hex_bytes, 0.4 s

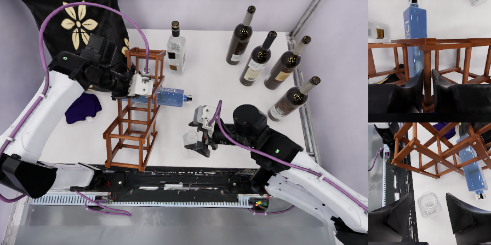R 19 586 164, -92 35 17, 18 0 98, 66. L -158 611 315, 60 80 10, -12 21 -97, 12. Camera 830, 0 94 33, 100 0 0

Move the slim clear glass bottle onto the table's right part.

7FE8047FB8008008003A6800800800800800800FFF
